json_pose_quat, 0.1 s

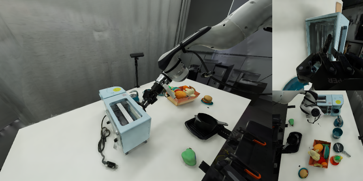R 642 245 191, 5 76 -65, 4 65 76, 37. Camera 284 561 587, 70 -50 -51, -59 -81 -2
{"arm": {"position": [0.642, 0.245, 0.191], "rotation": [0.013, 0.030, 0.907, 0.420], "gripper": 0.037}}

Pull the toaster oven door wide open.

{"arm": {"position": [0.653, 0.247, 0.183], "rotation": [0.015, 0.037, 0.906, 0.421]}}
